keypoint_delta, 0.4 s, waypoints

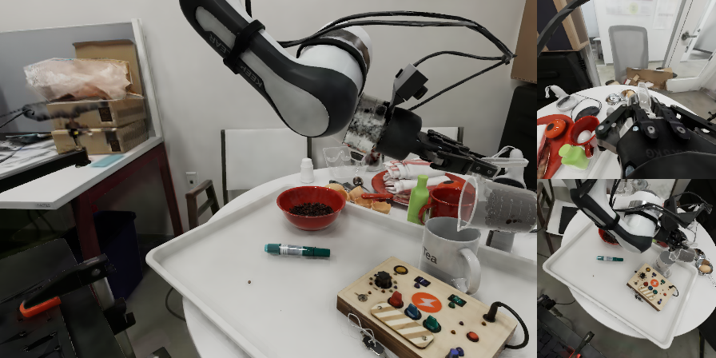R 319 193 447, 89 34 -31, -33 0 -94, 27. Camera 403, -3 39 92, 100 7 0

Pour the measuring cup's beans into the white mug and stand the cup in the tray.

R476520503503444469521444519
